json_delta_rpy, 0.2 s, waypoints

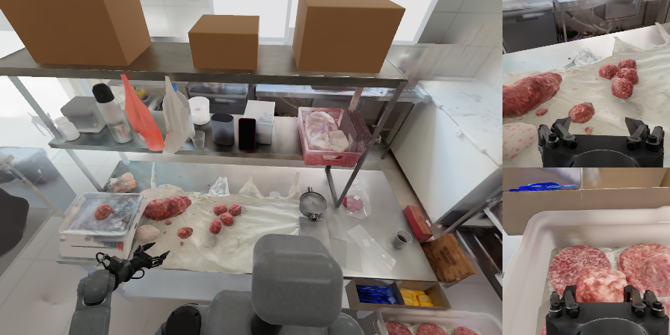R 1 -680 -36, 58 0 -81, 0 -100 0, 61. L 302 439 192, 76 -33 -56, -40 -92 -1, 83. Camera -116 35 1145, 70 2 -72, 5 -100 1

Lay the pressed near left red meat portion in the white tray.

{"right": {"position": {"x": 7.5, "y": 0.5, "z": -10.0}, "rotation": {"roll": 0.2, "pitch": 0.2, "yaw": 0.1}, "grip": 0.56}, "left": {"grip": 0.94}}
